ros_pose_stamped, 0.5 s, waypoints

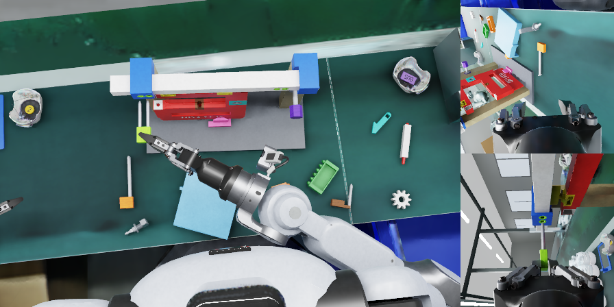R 332 133 304, 56 83 0, 0 0 -100, 12. L 252 427 179, 41 -71 -56, 0 62 -79, 56. Camera 120 -3 1273, 17 -2 -99, -11 -99 0
right_pose: {position: {x: 0.3322, y: 0.1335, z: 0.3037}, orientation: {x: -0.676, y: 0.209, z: -0.209, w: 0.675}}
right_gripper: {position: 0.0117}
left_pose: {position: {x: 0.2524, y: 0.4269, z: 0.1789}, orientation: {x: -0.095, y: 0.879, z: -0.426, w: 0.190}}
left_gripper: {position: 0.0559}

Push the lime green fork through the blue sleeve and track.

right_pose: {position: {x: 0.3415, y: 0.1296, z: 0.3039}, orientation: {x: -0.677, y: 0.212, z: -0.205, w: 0.674}}
right_gripper: {position: 0.0000}
left_pose: {position: {x: 0.2526, y: 0.4267, z: 0.1789}, orientation: {x: -0.094, y: 0.879, z: -0.426, w: 0.190}}
left_gripper: {position: 0.0569}
